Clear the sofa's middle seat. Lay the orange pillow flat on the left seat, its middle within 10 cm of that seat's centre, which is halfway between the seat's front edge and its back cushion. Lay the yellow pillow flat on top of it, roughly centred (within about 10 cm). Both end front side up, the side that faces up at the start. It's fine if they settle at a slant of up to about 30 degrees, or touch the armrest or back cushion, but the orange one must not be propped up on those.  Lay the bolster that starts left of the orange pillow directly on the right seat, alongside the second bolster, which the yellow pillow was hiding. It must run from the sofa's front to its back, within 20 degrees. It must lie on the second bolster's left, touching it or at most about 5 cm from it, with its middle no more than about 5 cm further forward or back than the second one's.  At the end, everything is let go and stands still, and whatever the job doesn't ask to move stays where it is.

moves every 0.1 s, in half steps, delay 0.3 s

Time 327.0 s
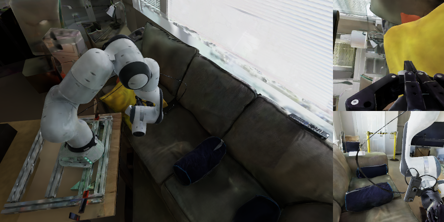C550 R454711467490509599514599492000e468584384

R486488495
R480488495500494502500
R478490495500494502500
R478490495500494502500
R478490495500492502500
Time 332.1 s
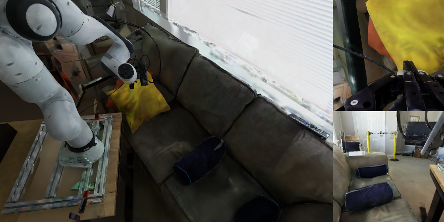C550 R445679467485572567514569429011e408542374

R523564452512496501540
R525570446514496501540
R519556457510498501540
R521562453510496501534
R521566451510494501526
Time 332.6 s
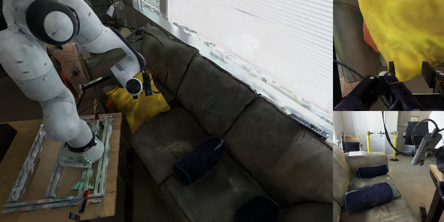C550 R449690457481568571515573434053e420544377

R525572446512492501517
R523560456510494499509
R525566454510494501500
R523570452510492501500
R525578446510490501500
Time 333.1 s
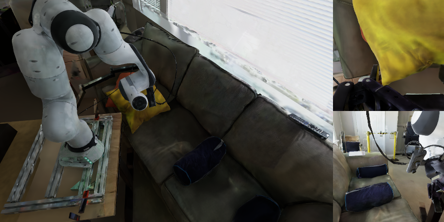C550 R453700448478563574515578439088e434550378

R521564457508494499500
R519572455508494499500
R513576453510494499500
R513584447512492501500
R509570455508494501500
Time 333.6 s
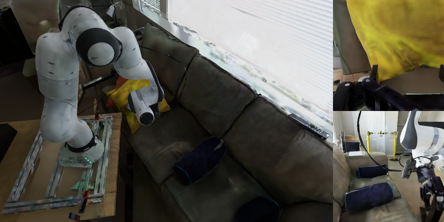C550 R457711440474558577516581444088e449559377

R505580456510496501500
R499584456510496501500
R493594454512496501500
R493578460508496499500
R487584461508498499500
